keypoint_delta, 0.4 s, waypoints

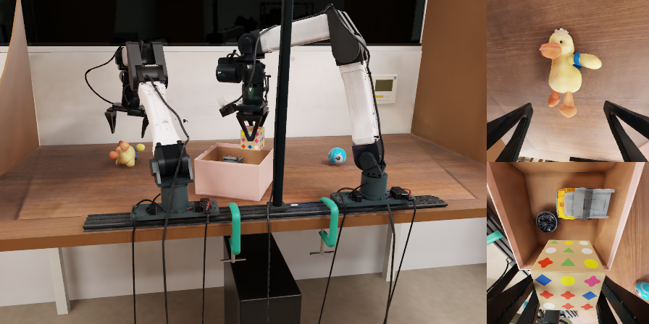R 28 265 1086, 0 100 0, 28 0 96, 55. L -377 307 1281, -17 99 -2, 98 17 5, 92. Camera 422, 0 30 95, 100 0 0

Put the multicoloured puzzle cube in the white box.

R504559506521500534497501454 L500500500505501500496499500
